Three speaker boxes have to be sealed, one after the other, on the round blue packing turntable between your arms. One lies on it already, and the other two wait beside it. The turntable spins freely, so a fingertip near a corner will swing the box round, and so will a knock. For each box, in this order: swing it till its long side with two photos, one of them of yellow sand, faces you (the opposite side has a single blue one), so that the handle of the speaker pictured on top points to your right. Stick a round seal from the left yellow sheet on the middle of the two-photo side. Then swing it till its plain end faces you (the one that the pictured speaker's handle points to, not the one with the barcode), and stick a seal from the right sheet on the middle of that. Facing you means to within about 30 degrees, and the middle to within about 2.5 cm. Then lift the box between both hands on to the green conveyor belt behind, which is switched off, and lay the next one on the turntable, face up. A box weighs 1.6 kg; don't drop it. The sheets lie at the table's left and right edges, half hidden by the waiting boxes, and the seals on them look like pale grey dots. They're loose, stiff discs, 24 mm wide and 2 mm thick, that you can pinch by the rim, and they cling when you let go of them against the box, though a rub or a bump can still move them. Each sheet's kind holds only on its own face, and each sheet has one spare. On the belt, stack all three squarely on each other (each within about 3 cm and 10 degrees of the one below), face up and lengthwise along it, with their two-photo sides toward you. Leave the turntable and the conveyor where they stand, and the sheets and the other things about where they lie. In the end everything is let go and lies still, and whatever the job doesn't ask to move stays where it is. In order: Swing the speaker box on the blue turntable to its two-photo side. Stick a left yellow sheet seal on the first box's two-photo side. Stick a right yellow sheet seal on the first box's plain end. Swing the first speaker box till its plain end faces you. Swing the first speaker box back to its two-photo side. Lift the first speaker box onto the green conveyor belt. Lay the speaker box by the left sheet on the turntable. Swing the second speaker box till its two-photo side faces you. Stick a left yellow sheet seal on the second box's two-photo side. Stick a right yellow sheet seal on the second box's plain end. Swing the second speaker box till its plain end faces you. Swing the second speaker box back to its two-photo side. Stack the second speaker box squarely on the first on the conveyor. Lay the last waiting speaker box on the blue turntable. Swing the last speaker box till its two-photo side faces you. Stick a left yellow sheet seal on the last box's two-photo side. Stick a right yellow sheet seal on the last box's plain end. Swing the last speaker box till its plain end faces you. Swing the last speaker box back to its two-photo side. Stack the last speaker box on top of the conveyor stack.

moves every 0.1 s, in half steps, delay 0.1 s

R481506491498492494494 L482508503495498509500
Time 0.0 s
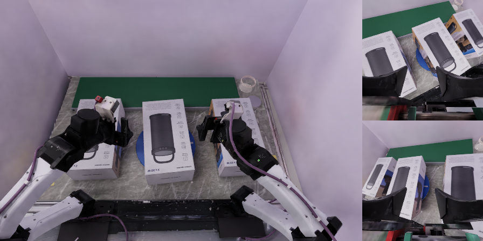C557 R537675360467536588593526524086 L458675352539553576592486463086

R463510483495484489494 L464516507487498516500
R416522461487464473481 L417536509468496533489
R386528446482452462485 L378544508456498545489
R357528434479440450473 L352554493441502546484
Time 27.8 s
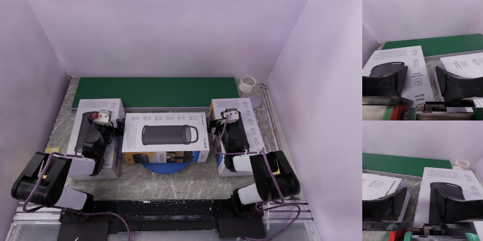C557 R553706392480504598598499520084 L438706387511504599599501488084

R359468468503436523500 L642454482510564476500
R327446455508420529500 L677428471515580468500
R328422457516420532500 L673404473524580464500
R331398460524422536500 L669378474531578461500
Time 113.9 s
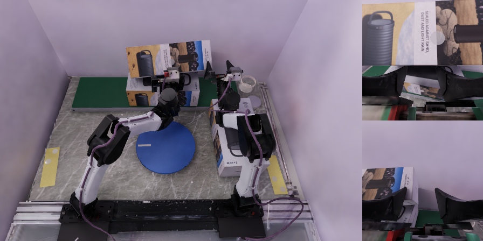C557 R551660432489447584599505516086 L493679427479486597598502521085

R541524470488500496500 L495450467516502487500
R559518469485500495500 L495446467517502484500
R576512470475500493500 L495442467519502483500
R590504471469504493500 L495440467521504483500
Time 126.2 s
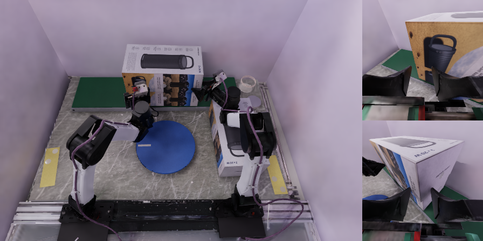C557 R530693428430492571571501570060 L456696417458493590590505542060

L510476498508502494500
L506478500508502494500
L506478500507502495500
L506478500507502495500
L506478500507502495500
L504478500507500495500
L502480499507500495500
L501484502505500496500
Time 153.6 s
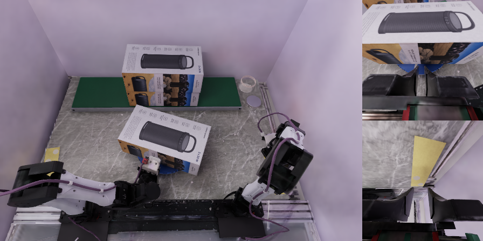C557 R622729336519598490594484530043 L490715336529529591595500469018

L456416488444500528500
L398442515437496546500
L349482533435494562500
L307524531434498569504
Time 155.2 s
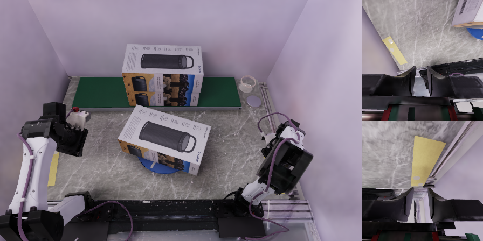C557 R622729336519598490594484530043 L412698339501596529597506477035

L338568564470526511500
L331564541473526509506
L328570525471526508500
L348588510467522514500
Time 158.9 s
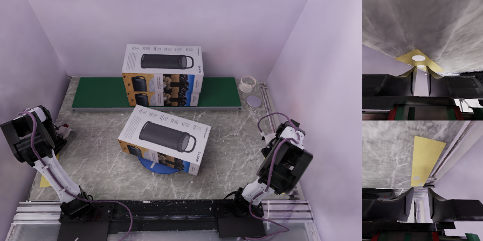C557 R622729336519598490594484530043 L365740346489595472592499461029

L504512505502496495489
L504514505502496495491
L504514505504496494495
L504512505504496494495
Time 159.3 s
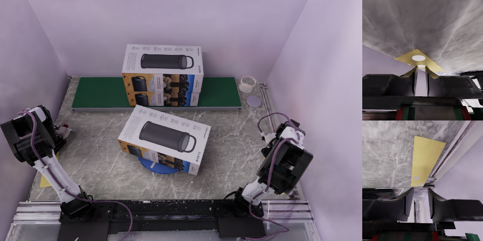C557 R622729336519598490594484530043 L365740346489595471592499461023

L504512505504496494495
L504506505505498496504
L504500505505498496500
L505472507509496496500
L508444508513496495500
L521400515528496490500
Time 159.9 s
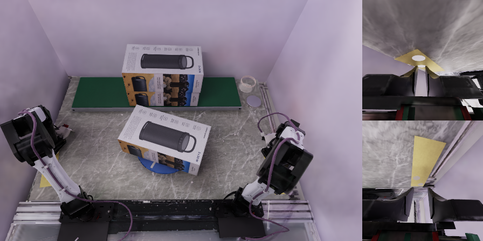C557 R622729336519598490594484530043 L365740346489595471592499461023

L537356515544498486500
L571328514556498488500
L602324509560496488500
L644360498554496488500
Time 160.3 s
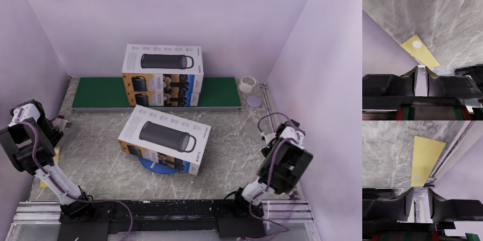C557 R622729336519598490594484530043 L369724349493599491592503462023

L681402482544494486500
L700432459538492482500
L693436447539488479500
L676430428541484474500
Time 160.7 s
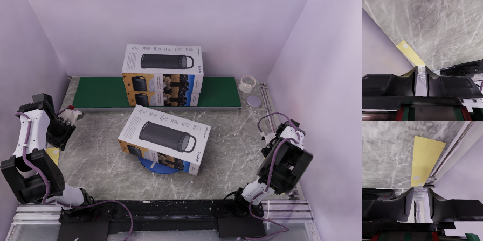C557 R622729336519598490594484530043 L394708348496599516591510459023

L668428414541482470500
L652440419534484468500
L640454426528484469500
L627482471520482481500
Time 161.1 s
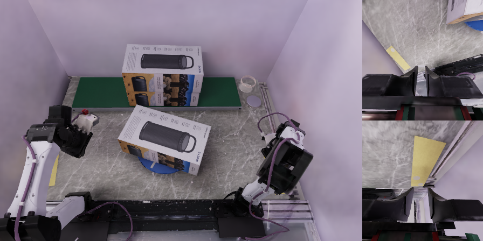C557 R622729336519598490594484530043 L420697338507592539591510460023

L613502511519478494500
L618518544527472502500
L626520567540466503500
L645512561554466490500
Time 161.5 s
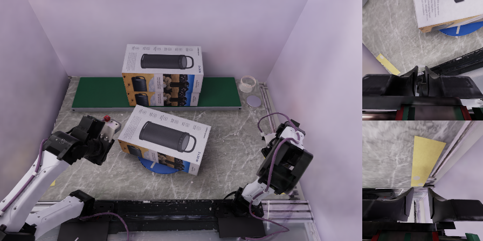C557 R622729336519598490594484530043 L441698335511590543588511454023

L659502548566466477500
L666492519570468460500
L669486499569470447500
L650494489568474439500
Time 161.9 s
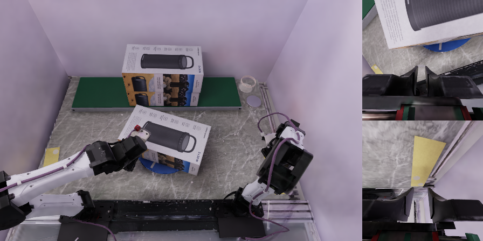C557 R622729336519598490594484530043 L467705335513579560588519457023

L632502488565476433500
L590522512568476435500
L567530535571478436500
L542522549563478443500
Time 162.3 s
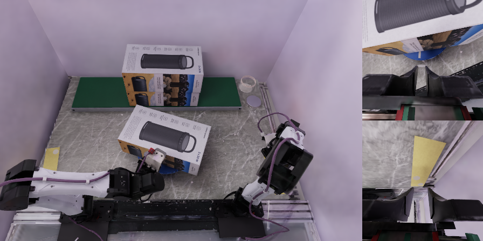C557 R622729336519598490594484530043 L484715329526558578590515459023

L538498549556482446500
L540460538543484452500
L535442527530488457500
L525436518520488465500
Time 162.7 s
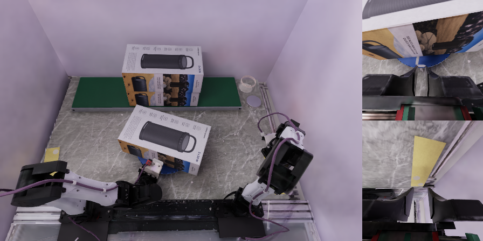C557 R622729336519598490594484530043 L486725334528537588593511466023

L513448514513490475500
L502462510510490483500
L499466509510492487500
L499472507506494489500
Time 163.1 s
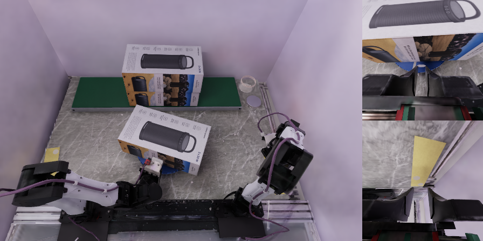C557 R622729336519598490594484530043 L489721335529531591595504468023

L498478505505496491500
L499488503
hold
L497506499
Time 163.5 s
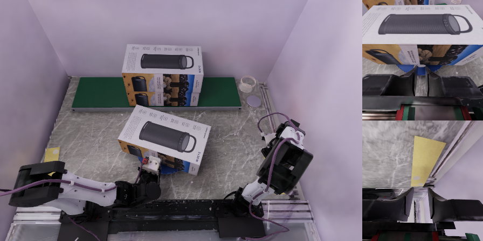C557 R622729336519598490594484530043 L489717336528526592596500471023

L497508499
L497508499
L499506498
L501504497
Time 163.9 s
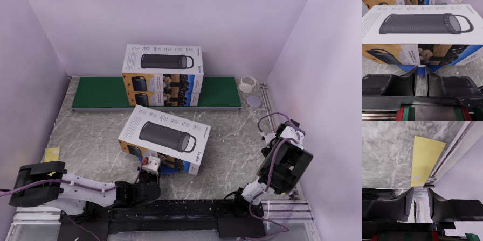C557 R622729336519598490594484530043 L489717336528526592596500471023

L501504497
L501504497
L500504500
L500504500
R499510498496498502500 L505504507
R499518498493498505500 L508502514
R495536493487498510500 L513502527
R494552490480498515500 L520496537
R493554488478498516500 L523492540
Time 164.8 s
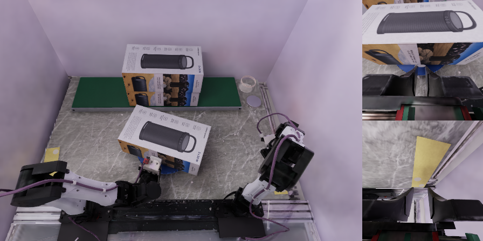C557 R621732335516598485595489531043 L489718338528527592595503470023

R492550486480498515500 L528488536500502494500
R494538490485498511500 L530482524501504491500
R495530493489498509500 L530478520501504491500
R497518497492498506500 L528476514500502489514
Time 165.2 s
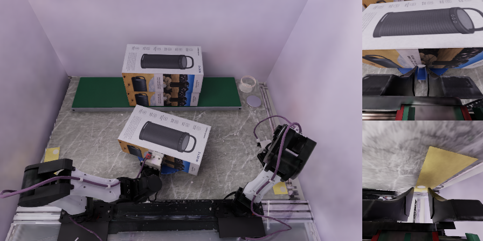C557 R620739333509596475595500532043 L489720342526529592596506471023

R498514496495500504500 L524478511500502489500
R498514494495500504488 L522480510501502491511
R498514494497500503488 L519482509501500491500
R496512495497500503491 L519482509501500491500
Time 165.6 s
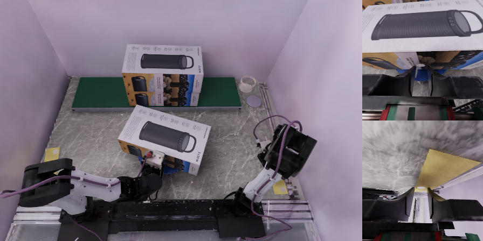C557 R620740333509596473595500532037 L490719342527529592595505470036

R491514495 L516484508501500491500
R491514495498500505500 L510488504501500493500
R491514495498500505500 L510488504501500493500
R491512493498500505487 L507488497501500493500
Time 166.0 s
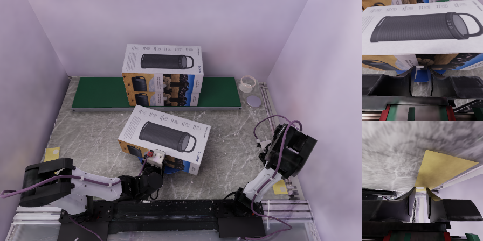C557 R621740333509596472595500532032 L491719343528529592595504470036

R491512493498500505487 L504488490501500493500
R489508494499500507487 L495488474500500494500
R489504494499500507493 L486488456
R488482496502500506493 L450480463486502502494
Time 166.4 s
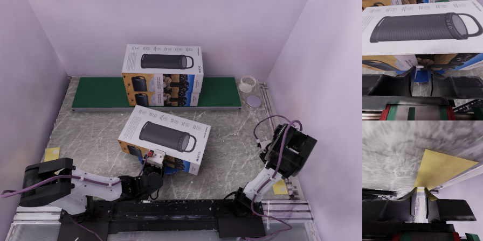C557 R621740333510596472595500532024 L492718341530528591595501469036

R489462500506500504493 L410480477470504512494
R479418502518500507490 L357480510449508528482
R471376503532500510490 L326490530430516540486
R448344515549498508490 L318510531418526552481
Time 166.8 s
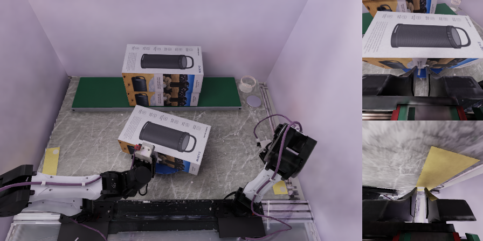C557 R619734334506597478595501532023 L478704346530537588595491471017

R422336520558498508490 L326532510408540560490
R376366526554494510490 L379550490416546553487
R343394534548490512490 L429562476424550541495
R319414528545490518490 L478564474442544527500
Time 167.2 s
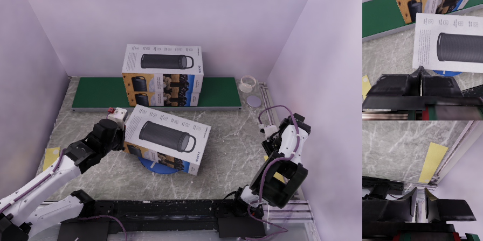C557 R609713338507600506593491535023 L454700358521564574596500473001

R315422515544496523490 L498550486461532514500
R322424484543502530490 L497548503470516511500
R327424464541504535490 L491548521474504506500
R347442451525510529490 L492546549476496506500
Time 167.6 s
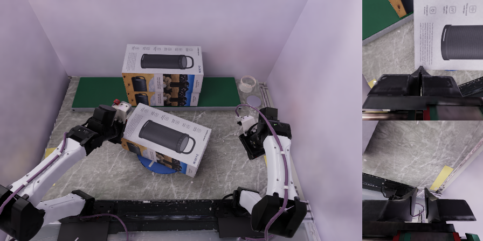C557 R581702342496596529589490545023 L453701363524574563592502462000

R366458450509516522490 L495546570478492505500
R395484462496528502490 L503546585480494504500
R418498476493540483490 L514546594483496505500
R431510486505546472490 L522546584483502505500
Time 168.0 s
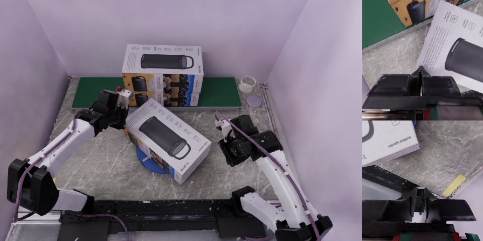C557 R558696333485593532585496552023 L453701380522575563594500467000

R433510491521546467490 L528548571483504507500
R428506489544542475490 L520546543483504507500
R424498489561536485490 L514544522483504507500
R412496483577528502490 L494522492482502510500
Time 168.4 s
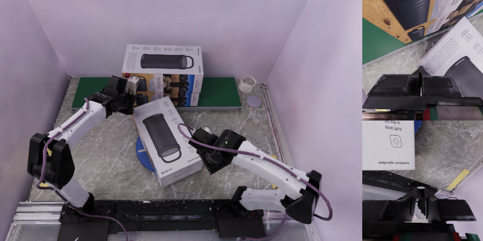C557 R544701327505594533585479548023 L459701396525574563594498465000

R403496476585520516490 L479500472481500512500
R394494460588510539490 L461472454480500510514
R390494449589500556490 L451444445484500509507
R402506459585494564490 L442448433493500505516
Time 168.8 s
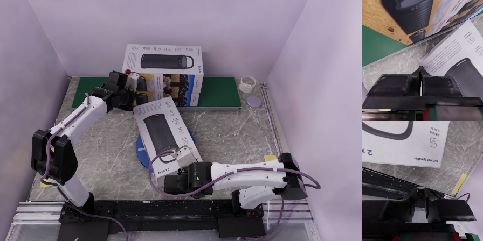C557 R525705314498577564583466543023 L457697397522576561594500466010

R415522473583490567490 L441458416501500502507
R440542512580494555490 L443476405507502497525
R453552537577496550490 L445502400511504495518
R462536544564498543490 L449516411513504495529
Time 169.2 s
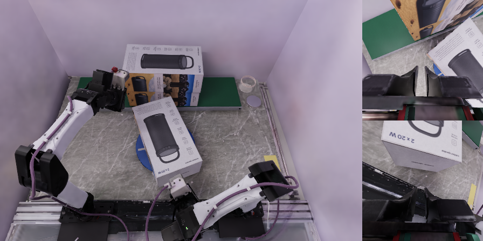C557 R518714308482552583585466540023 L448690389521573565595501468027

R467518535550494537490 L452520422517504493518
R467490520532492534490 L458512431520506491529
R473476513522490527490 L457510434524506490518
R483474511517490519490 L462510436522508491527
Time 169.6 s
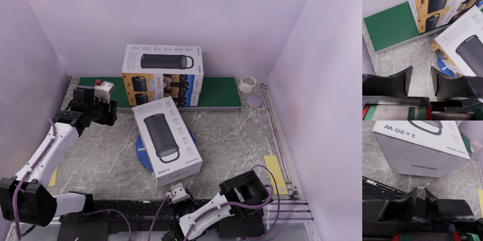C557 R515721312480533592589467531023 L438691378522566572596501471061

R487474510516492513490 L468510440522508491515
R491476510515492511490 L485514454514510492514
R493478509515492509490 L497518467508512494500
R495478509513492505490 L510522478500512496500
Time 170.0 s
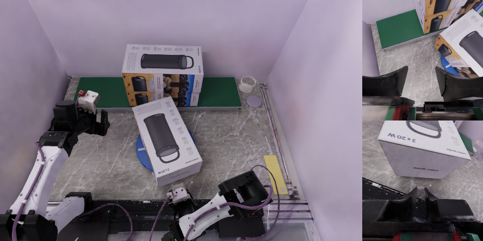C557 R514720313478530593591472531023 L430689370523555581596501472083

R497482508512494502490 L513526484497510497500
R498486505507496501490 L515528485495508498500
R500490504 L513526484493506499500
R501496502 L511528485493506499500
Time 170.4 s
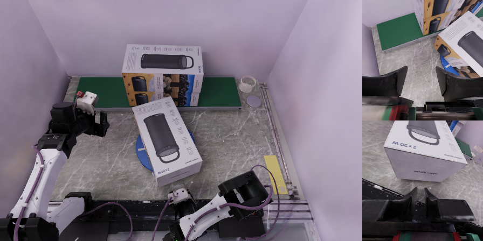C557 R513718314475525593591472532023 L430689370525553581595501470084

L511528485493506499500
L511524485493506499500
L509514490
L506506493
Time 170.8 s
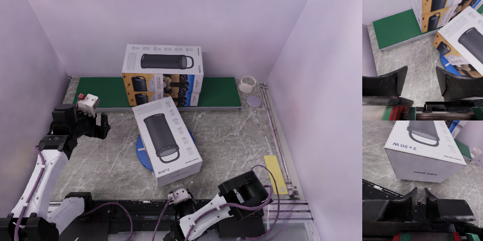C557 R513718314474524594590472532023 L431692369526554580595500468084

L502504495
L500506496
L500506496
L500506496
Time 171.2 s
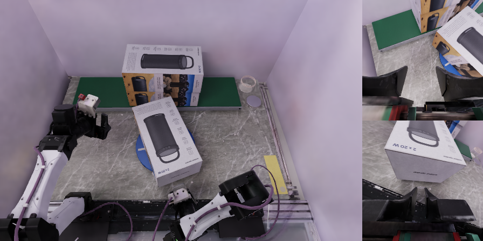C557 R513718314474524593590472532023 L431692369527554580595500468084

L500506496
L499504498
hold
hold
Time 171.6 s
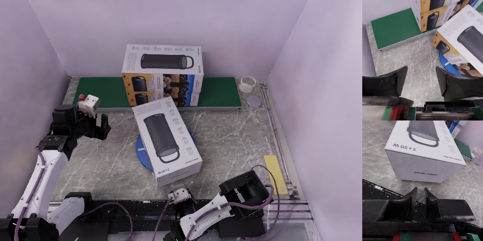C557 R513718314474524593591472532023 L431692368527555579595500468084

hold
R499502509499498498490
R497500519
R492498538500496500490
R484494555499494503490
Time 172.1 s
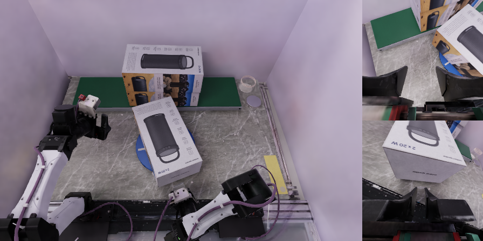C557 R514718315473526593589471534023 L431692368527555579595500468084

R476494558502494504490
R463488550504492505490
R453486533508492503490
R456490525510494502490
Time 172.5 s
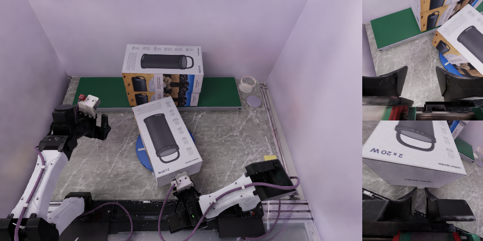C557 R515719323472529592589472536023 L431692368527555579595500468084

R466488517508496503505
R475488513507498506500
R482486510505500507514
R486488508503502507505
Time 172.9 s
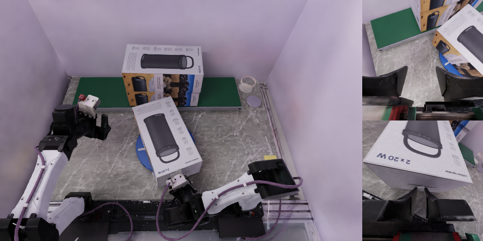C557 R512719325470528591587468539024 L431692368527555579595500468084

R486488508502504510500
R490490508504504509495
R489490509502506510500
R490490506502504510500
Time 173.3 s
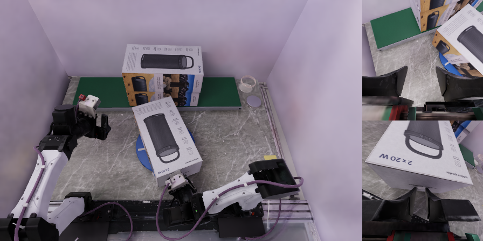C557 R512719325469528591586468539029 L431692368527555579595500468084

R492490506502504510500
R492490506501504508509
R495492504503504507509
R502492495504504505508
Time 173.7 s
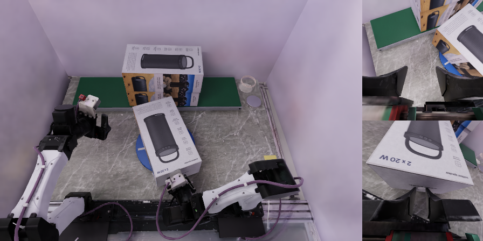C557 R510718325468528591587471539036 L431692368527555579595500468084

R511492485
R514488466501500497500
R516484450498496494500
R502464447478480490490
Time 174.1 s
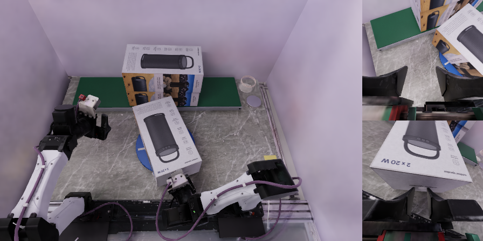C557 R510717324469526592589475537038 L431692368527555579595500468084

R491448454461470486490
R470424465438456482481
R446408464424444480488
R422424463423430465484
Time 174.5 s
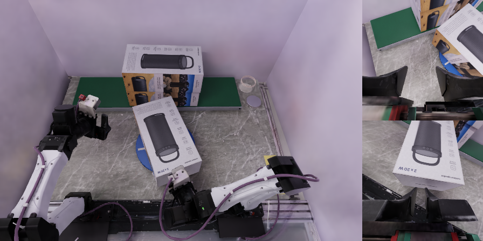C557 R507702321459542581586489549017 L431692368527555579595500468084

R409454454424414454492
R399498451433402435492
R394526449439396426500
R400546449445396426500
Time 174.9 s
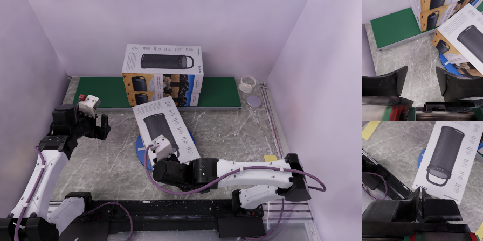C557 R492691325451565558572493569006 L431692368527555579595500468084

R413552448447402431500
R456570447456420447496
R488582446462438462500
R530580448470458476500
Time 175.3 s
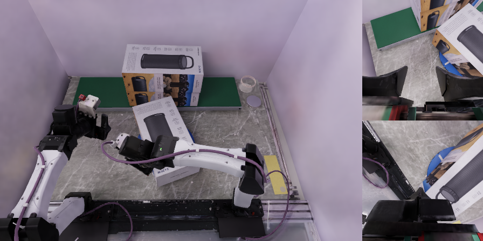C557 R477698326459586529542490590000 L431692368527555579595500468084

R544568455476470484500
R556550459479480491500
R559516460483486501500
R586500462485494500500
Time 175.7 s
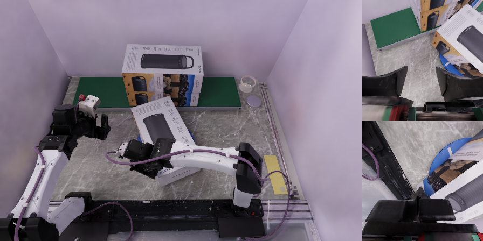C557 R483708325463591519531493595000 L431692368527555579595500468084

R602498464485498500500
R622502475487506501500
R636504484489512505500
R642504501493522514500
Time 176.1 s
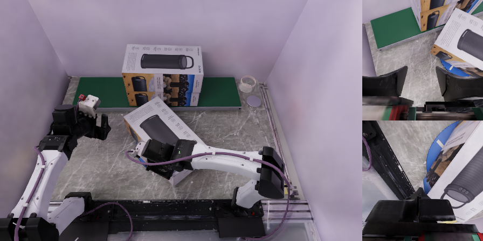C557 R497707325461590521536493593000 L431692368527555579595500468084

R643506514498530520500
R630506530501536523500
R615508541504540524500
R587510548501540517500
